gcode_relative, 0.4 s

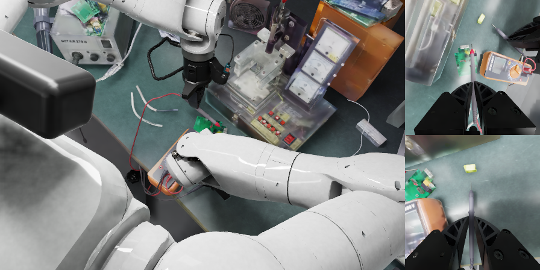R 290 -60 28, 28 -2 -96, -46 -88 -11, 10. L 422 67 96, -23 -9 -97, -96 -13 24, 10. Camera -3 -201 860, 41 24 -88, 50 -86 0

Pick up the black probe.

T1 G91 G1 X26.8 Y-4.5 Z13.5 A3.6 B6.1 C14.8 S0.0
T2 G91 G1 X-1.8 Y3.5 Z-3.3 A0.0 B0.0 C0.0 S0.0
